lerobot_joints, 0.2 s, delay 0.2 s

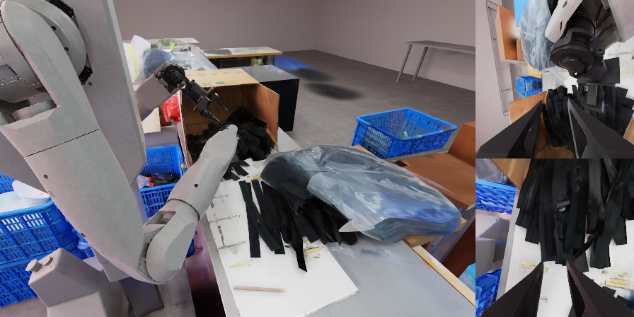R joints -14 -18 47 104 44 -41 82, 394 91 53, -7 41 -91, 99 14 -1, 38. L joints -5 28 -19 -144 -71 31 80, 411 102 283, 68 -27 -69, -71 2 -70, 43. Camera 174 -689 628, 30 79 -54, 94 -35 0
{"right_j1.pos": -14.4, "right_j2.pos": -17.8, "right_j3.pos": 46.8, "right_j4.pos": 104.0, "right_j5.pos": 44.1, "right_j6.pos": -41.4, "right_j7.pos": 82.4, "right_grip.pos": 42, "left_j1.pos": -5.1, "left_j2.pos": 27.6, "left_j3.pos": -19.4, "left_j4.pos": -144.4, "left_j5.pos": -70.6, "left_j6.pos": 31.2, "left_j7.pos": 79.6, "left_grip.pos": 48}

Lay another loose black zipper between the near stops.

{"right_j1.pos": -14.4, "right_j2.pos": -16.6, "right_j3.pos": 47.6, "right_j4.pos": 103.4, "right_j5.pos": 44.8, "right_j6.pos": -41.4, "right_j7.pos": 82.2, "right_grip.pos": 43, "left_j1.pos": -5.1, "left_j2.pos": 27.6, "left_j3.pos": -19.4, "left_j4.pos": -144.4, "left_j5.pos": -70.6, "left_j6.pos": 31.2, "left_j7.pos": 79.6, "left_grip.pos": 48}
